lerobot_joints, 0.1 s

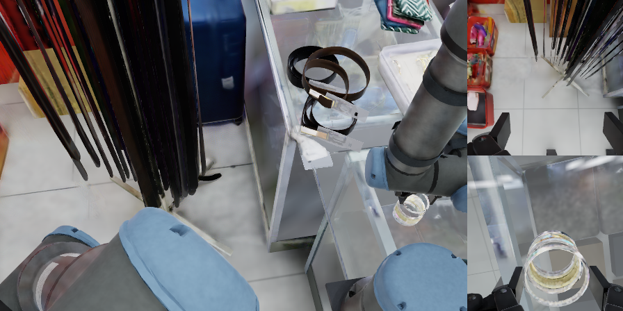R joints -106 -121 -148 -1 90 -7, 279 -521 76, 0 0 -100, -17 -98 0, 64. L joints -44 -55 -112 -84 70 41, 377 370 608, 47 -2 -88, 0 -100 2, 88. Camera -152 -15 1032, 54 -9 -83, -16 -99 0
{"right_j1.pos": -106.0, "right_j2.pos": -121.0, "right_j3.pos": -147.5, "right_j4.pos": -1.4, "right_j5.pos": 90.0, "right_j6.pos": -6.7, "right_grip.pos": 74, "left_j1.pos": -44.2, "left_j2.pos": -54.6, "left_j3.pos": -111.6, "left_j4.pos": -84.3, "left_j5.pos": 69.8, "left_j6.pos": 41.2, "left_grip.pos": 100}

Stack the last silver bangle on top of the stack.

{"right_j1.pos": -106.0, "right_j2.pos": -121.4, "right_j3.pos": -147.5, "right_j4.pos": -1.3, "right_j5.pos": 90.0, "right_j6.pos": -6.7, "right_grip.pos": 64, "left_j1.pos": -44.2, "left_j2.pos": -54.6, "left_j3.pos": -111.6, "left_j4.pos": -84.3, "left_j5.pos": 69.8, "left_j6.pos": 41.2, "left_grip.pos": 100}
